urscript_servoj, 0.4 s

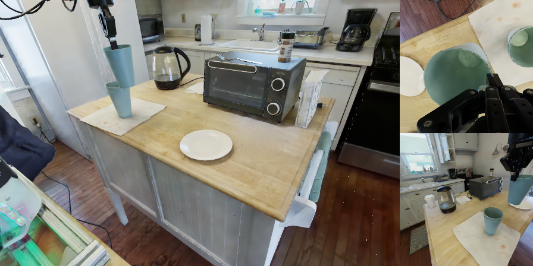R joints 1 -10 14 -126 -6 112 42, 467 98 299, -2 -14 -99, 42 90 -14, 3. Camera 7 -549 404, 70 48 -53, 54 -84 -4
servoj([0.0138, -0.1789, 0.2410, -2.2008, -0.1083, 1.9541, 0.7329])
rq_move(247)

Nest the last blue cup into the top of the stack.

servoj([0.0660, 0.0025, 0.3089, -1.9917, -0.1019, 1.8887, 0.8480])
rq_move(255)
